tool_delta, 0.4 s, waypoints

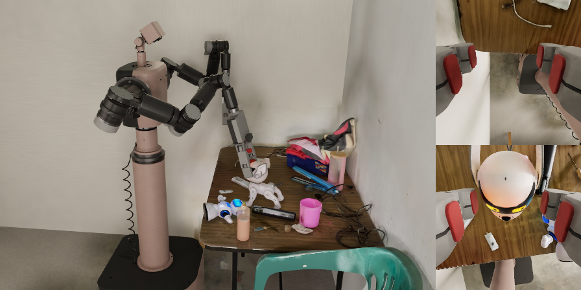R 150 716 1638, 29 95 -7, -30 3 -95, 106. L 45 657 2205, 0 100 -2, -7 -2 -100, 104. Camera 875, 0 34 94, 100 0 0

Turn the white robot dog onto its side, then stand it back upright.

R498497542501500500500 L499497501500500500502
